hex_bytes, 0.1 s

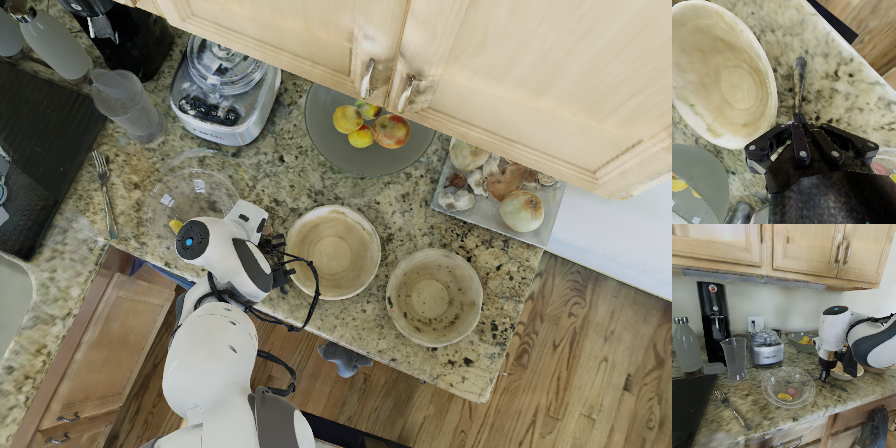R -133 1299 197, 29 95 9, -91 31 -27, 7. Camera 1317, 1 98 20, 100 -1 0

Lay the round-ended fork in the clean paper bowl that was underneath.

7FC8037FD800800800FFF
